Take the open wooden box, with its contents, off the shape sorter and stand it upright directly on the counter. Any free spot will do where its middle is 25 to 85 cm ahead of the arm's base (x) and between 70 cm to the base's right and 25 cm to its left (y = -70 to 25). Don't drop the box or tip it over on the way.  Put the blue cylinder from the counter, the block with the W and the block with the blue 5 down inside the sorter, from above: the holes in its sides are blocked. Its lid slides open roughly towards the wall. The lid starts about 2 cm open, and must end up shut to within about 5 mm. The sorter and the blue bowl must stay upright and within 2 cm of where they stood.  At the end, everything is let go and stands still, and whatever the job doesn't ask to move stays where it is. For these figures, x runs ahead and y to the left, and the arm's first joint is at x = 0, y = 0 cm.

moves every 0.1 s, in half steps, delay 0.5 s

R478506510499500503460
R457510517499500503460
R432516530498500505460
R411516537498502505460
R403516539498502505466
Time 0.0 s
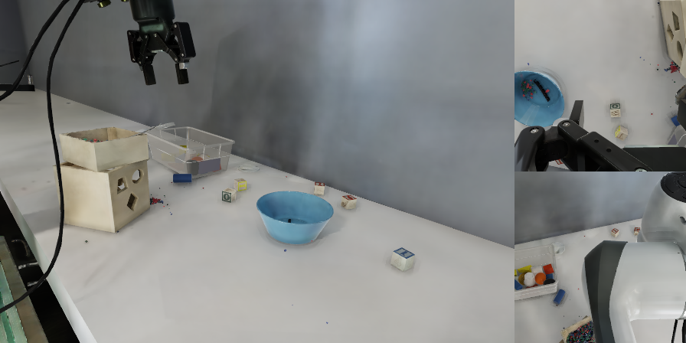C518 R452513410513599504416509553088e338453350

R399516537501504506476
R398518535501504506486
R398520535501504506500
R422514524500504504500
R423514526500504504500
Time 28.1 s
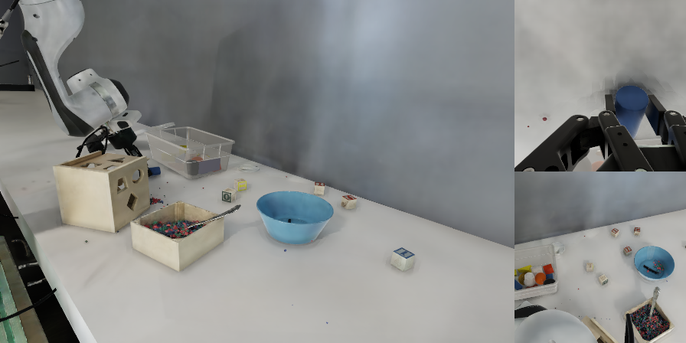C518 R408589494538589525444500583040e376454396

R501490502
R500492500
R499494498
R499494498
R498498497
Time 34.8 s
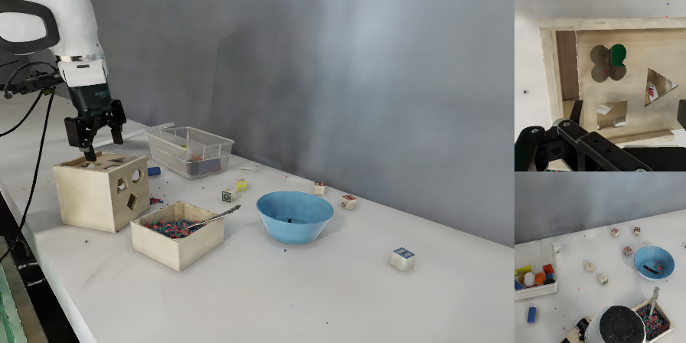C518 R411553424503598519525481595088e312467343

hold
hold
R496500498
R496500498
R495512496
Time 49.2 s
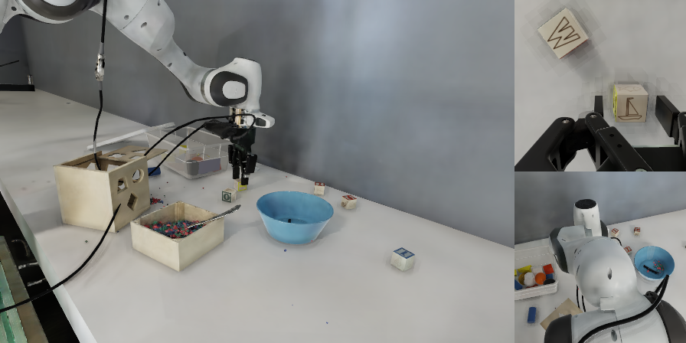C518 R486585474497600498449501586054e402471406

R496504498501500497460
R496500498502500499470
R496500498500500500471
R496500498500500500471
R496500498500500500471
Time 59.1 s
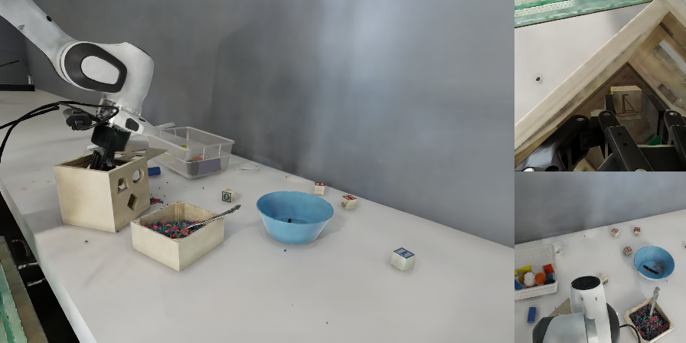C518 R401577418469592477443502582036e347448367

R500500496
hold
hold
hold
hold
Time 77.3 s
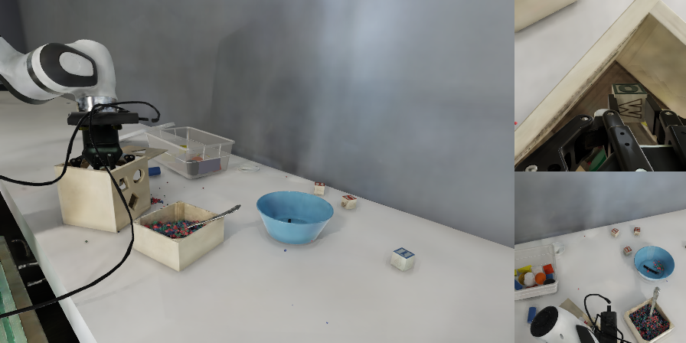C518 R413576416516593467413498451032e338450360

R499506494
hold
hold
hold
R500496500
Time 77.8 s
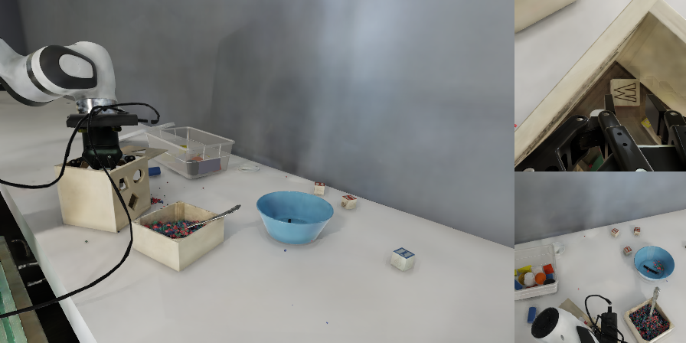C518 R413577415517593467412499452036e338450360

hold
hold
hold
hold
R497482506
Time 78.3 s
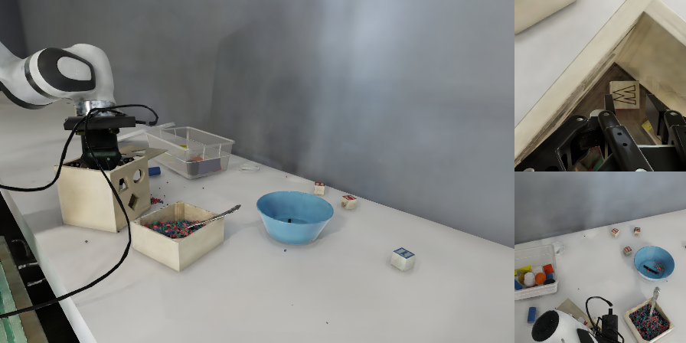C518 R413578415517593467412500453036e337450360

R494462513
R486434524510500506500
R479412535519500512500
R473394538527498519500
R472384536534498524500
R473372534541500527500
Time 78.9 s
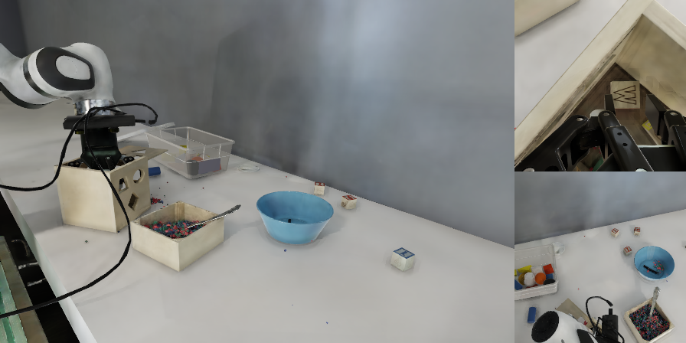C518 R413577415518593468412501453036e336451359

R475364533545500530500
R477388552537514525500
R479416572530526520500
R481454591518536515500
R483480599508544514500
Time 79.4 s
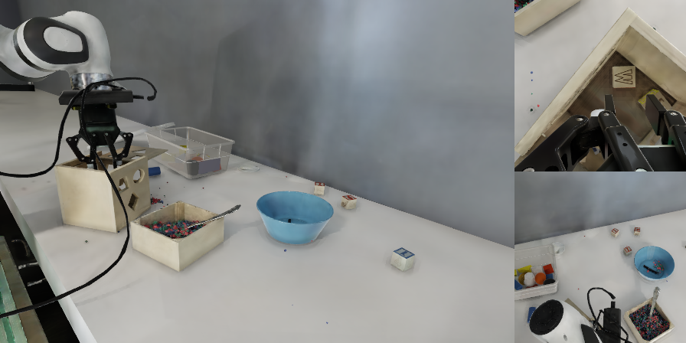C518 R412563420514597479410503456036e330455349

R488494608502550512500
R492502615500552512500
R497506617500552512500
R500508617500554509500
R503510615500554509518
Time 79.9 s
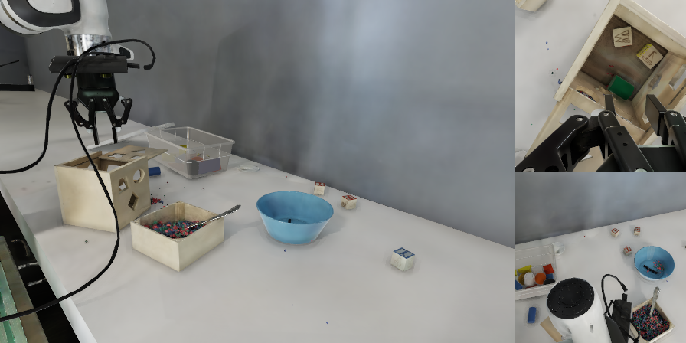C518 R410546428506600499405505470036e327459342

R505512614500556509518
R502514614501556511516
R503516615501556511506
R502520616501554511500
R502522616503554510500
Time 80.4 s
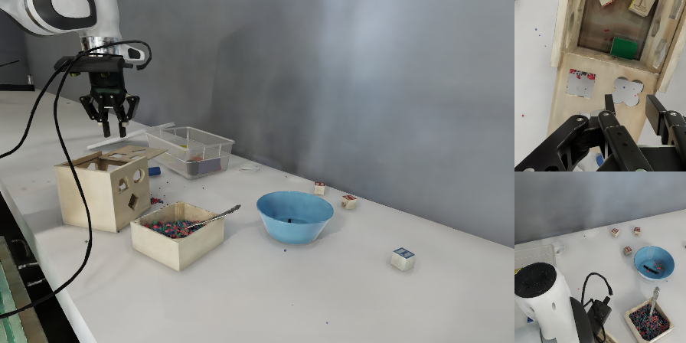C518 R408546445505600499400505503037e333453353

R500526617503556510500
R499528616503556510500
R501532615501556511500
R501538615500554509500
R505550610499552507500
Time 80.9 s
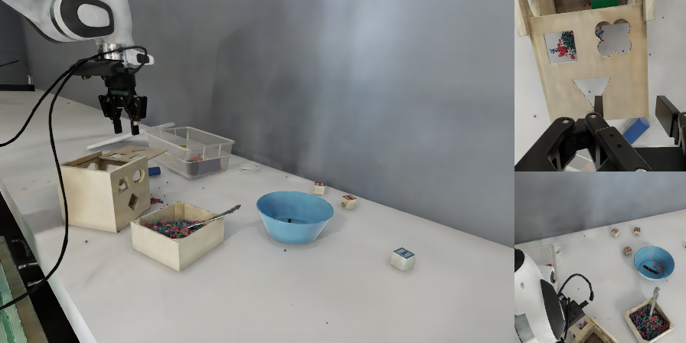C518 R409548462504600498407504537054e342449367

R507558602499548507500
R507554581499536507500
R507556565499528507500
R508552551498520505500
R506550543498516504500
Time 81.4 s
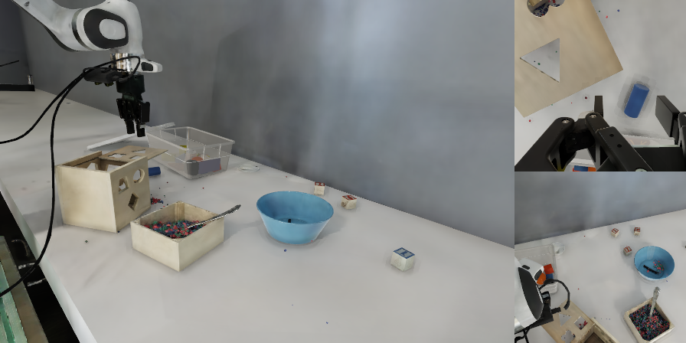C518 R408554479502600500425502567054e352448379

R505544536498512504500
R502536531498510504500
R501530527500506504500
R501528522
R501526518
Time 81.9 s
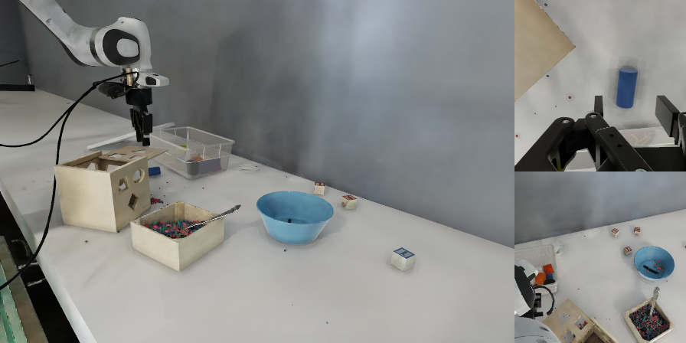C518 R408563490501600500441501580054e362449389

R502526515498502504500
R501528513
R501526513
R499522514
R499516514
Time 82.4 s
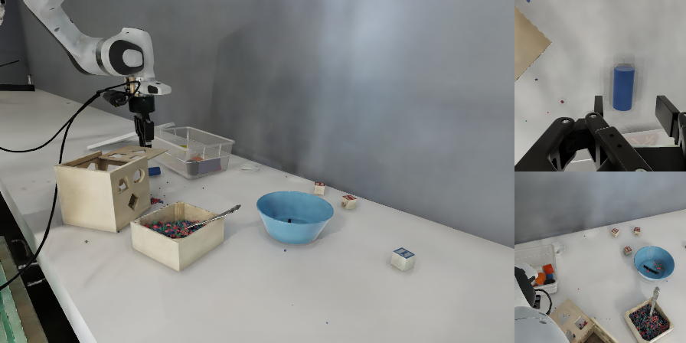C518 R408569493500600500444500583054e366451393

R501512513
R501508513
R500508512
R500508512
R500508512
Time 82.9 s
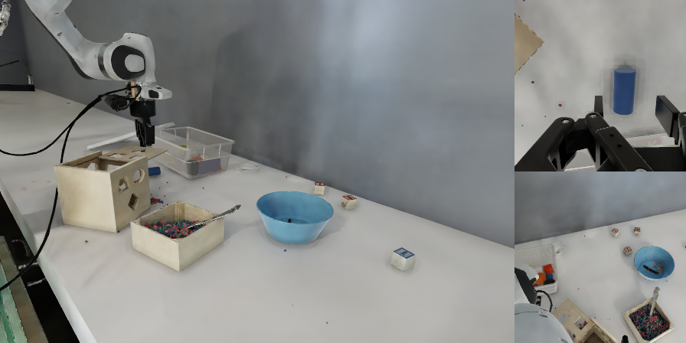C518 R408571493500600500445500583054e368451395

R499506510
R497502506
R497500502
R497498499
R498496497
R499496494
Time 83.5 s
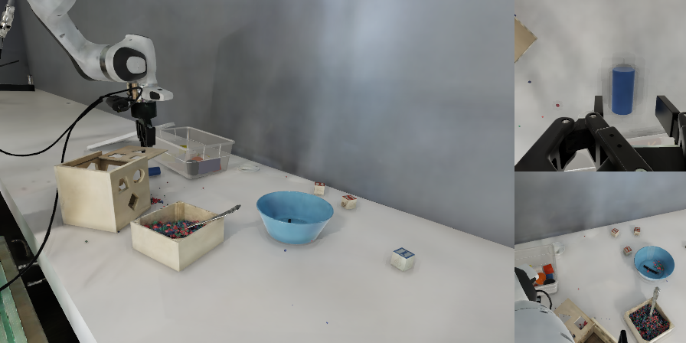C518 R409573494499600499445500584054e369452396

R499498494
R501498493
R500498496
R501498497
R501496497
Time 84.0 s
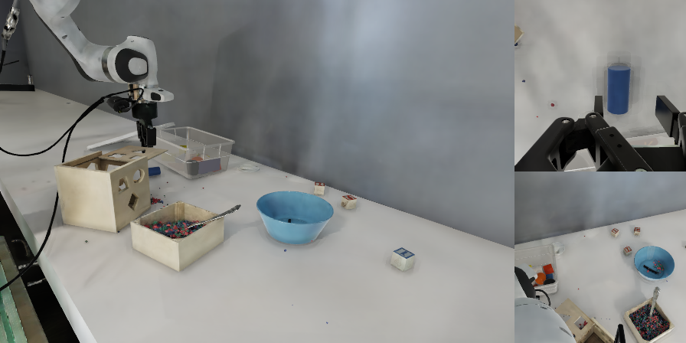C518 R408573495499600499445500583054e370452397

R501496497
R502516496501502497500
R502534495
R500554496502504499500
R498572497
R498576501
R499574503
R498562505
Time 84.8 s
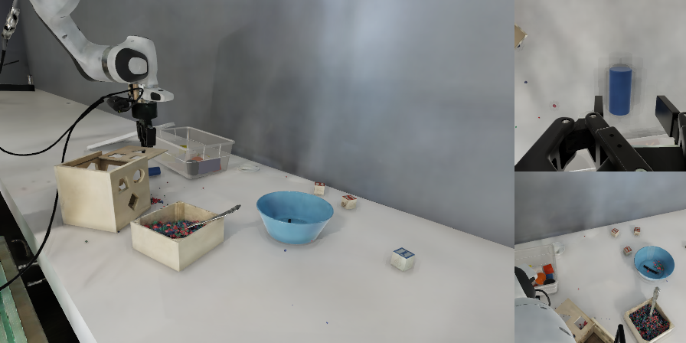C518 R408573495499600498445501584054e370453397

R498552505
R498536505
R498524504
R498516504
R498512504
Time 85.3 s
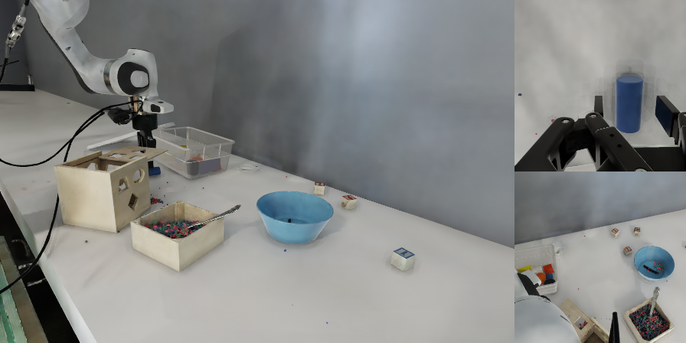C518 R409583493499600498446502584054e374454400

R499512503504500500460
R499512503504500500460
R498512501502500499460
R498508501502500499460
R498504501500500500470
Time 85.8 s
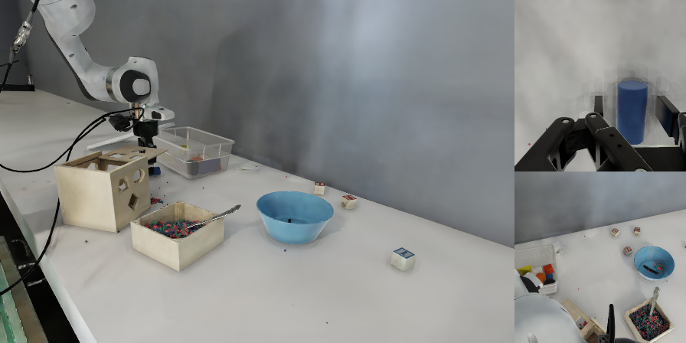C518 R409587494499600497447502585054e376456402

R500504500500500500472
R499504498500500500472
R499504498500500500472
R499504498
R499504498
